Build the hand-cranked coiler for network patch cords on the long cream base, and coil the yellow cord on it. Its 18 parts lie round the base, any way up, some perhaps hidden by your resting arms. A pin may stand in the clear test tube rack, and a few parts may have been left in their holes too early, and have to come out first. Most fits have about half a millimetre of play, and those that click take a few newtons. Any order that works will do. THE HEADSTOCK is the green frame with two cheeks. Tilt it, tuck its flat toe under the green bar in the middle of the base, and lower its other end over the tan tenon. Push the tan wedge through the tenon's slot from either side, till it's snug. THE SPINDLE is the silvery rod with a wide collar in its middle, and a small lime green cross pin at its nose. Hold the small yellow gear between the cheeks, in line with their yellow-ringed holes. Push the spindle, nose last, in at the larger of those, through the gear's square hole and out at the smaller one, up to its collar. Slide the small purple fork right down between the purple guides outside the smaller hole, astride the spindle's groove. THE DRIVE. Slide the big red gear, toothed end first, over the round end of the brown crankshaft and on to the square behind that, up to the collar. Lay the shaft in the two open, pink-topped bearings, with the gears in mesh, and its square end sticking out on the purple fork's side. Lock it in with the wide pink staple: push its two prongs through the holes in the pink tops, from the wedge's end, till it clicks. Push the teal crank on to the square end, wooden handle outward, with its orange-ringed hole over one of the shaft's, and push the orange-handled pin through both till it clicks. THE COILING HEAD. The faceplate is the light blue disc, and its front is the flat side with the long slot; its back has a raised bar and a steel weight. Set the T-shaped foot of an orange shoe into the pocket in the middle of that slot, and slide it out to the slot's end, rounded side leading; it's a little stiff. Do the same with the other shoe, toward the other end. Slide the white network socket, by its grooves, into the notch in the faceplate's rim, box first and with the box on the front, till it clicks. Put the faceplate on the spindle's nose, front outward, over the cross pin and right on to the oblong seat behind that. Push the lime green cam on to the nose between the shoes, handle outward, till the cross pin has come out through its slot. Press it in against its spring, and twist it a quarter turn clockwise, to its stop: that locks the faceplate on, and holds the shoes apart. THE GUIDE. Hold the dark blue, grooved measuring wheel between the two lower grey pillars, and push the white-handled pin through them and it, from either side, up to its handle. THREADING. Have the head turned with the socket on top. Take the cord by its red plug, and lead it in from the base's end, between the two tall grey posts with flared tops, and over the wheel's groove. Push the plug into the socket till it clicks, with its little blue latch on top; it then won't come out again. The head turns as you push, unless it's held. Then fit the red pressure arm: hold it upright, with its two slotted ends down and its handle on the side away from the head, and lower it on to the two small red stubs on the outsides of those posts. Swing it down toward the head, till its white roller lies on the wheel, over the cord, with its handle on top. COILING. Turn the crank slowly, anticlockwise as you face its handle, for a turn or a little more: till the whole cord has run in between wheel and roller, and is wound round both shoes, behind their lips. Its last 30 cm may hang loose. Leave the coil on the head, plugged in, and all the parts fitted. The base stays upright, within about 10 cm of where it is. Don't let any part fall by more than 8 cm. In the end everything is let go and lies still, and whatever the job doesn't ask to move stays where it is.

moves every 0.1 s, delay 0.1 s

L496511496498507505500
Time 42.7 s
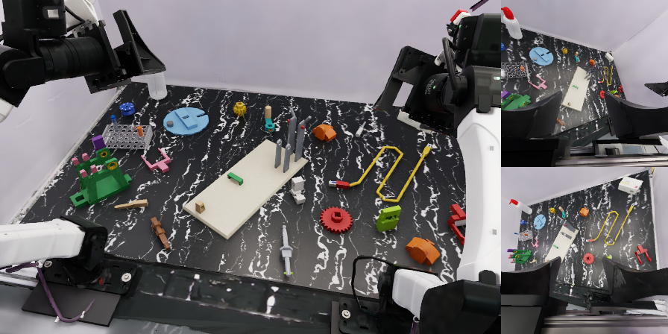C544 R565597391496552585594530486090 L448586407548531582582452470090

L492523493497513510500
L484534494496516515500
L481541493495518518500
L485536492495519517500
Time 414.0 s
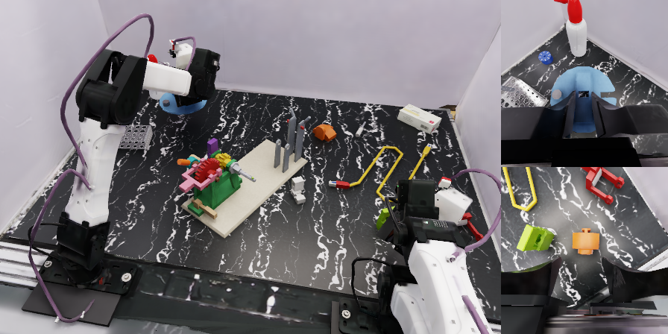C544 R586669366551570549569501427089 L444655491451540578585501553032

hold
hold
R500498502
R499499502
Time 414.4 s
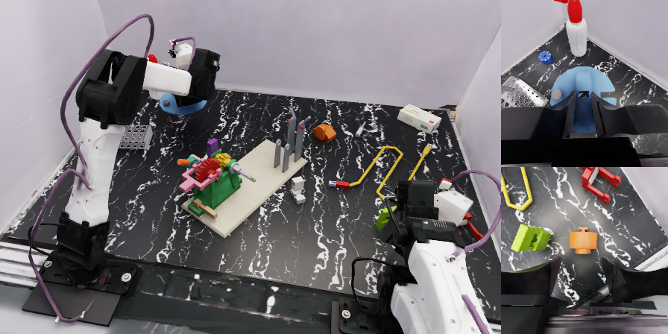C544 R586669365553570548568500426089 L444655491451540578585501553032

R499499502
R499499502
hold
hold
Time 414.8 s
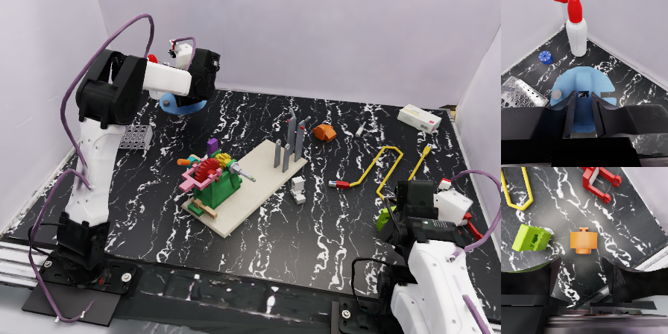C544 R586669365553570548568500426089 L444655491451540578585501553032

hold
R505499509503500500500
R510500516505499500500
R510500517505499500500
R510503517503498500500
R507503519503496499500
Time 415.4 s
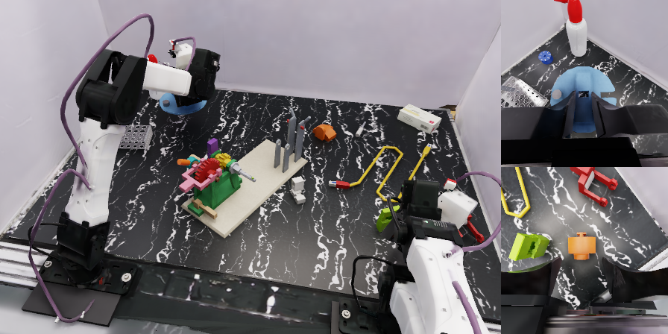C544 R589670367555569547565501424089 L444655491451540578585501553032

R506503517503496499500
R506505512502497500500
R505503509502497500500
R504504506
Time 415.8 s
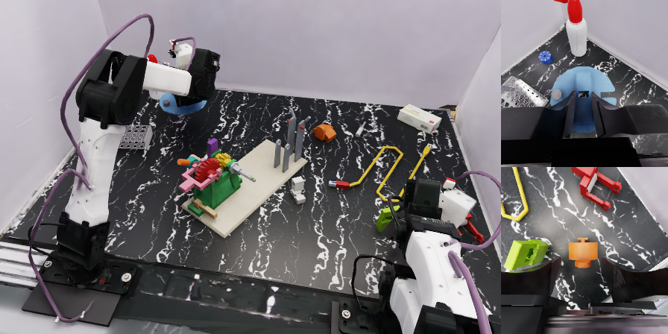C544 R591672369555569547565500424089 L444655491451540578585501553032

R502506504500497501500
R502507503499498501500
R502507503
R502504504
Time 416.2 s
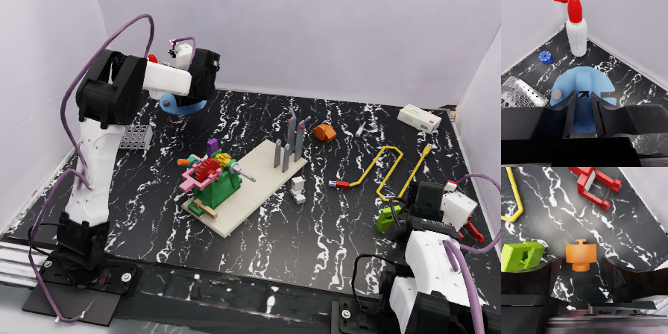C544 R592675369554570546565499424089 L444655491451540578585501553032

R501501504
R500500504
R499500504500497501500
R499500504
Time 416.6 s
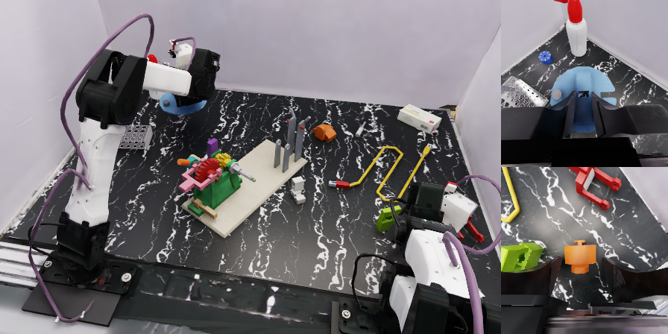C544 R592675369555570546565499424089 L444655491451540578585501553032

R499500504
R499500502
hold
hold
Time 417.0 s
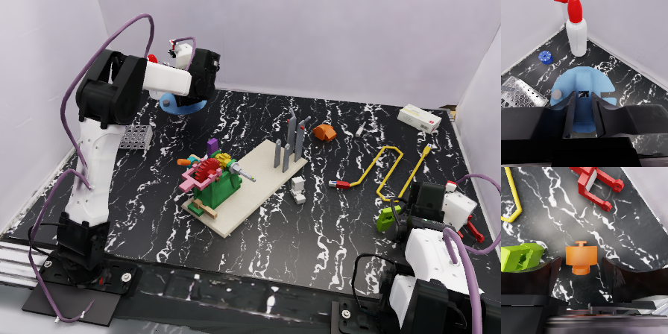C544 R592675370554570547566500425089 L444655491451540578585501553032

hold
R499500500500500500460
R500500500500500500460
R500500499500500500460
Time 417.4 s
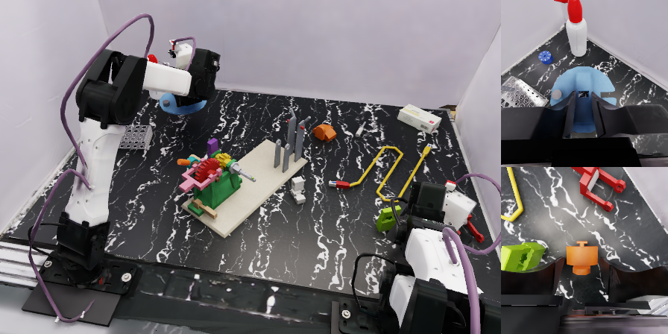C544 R592675370553570547567500426062 L444655491451540578585501553032

R500500499500501500460
R500500500500500500460
R500500500500500500460
hold
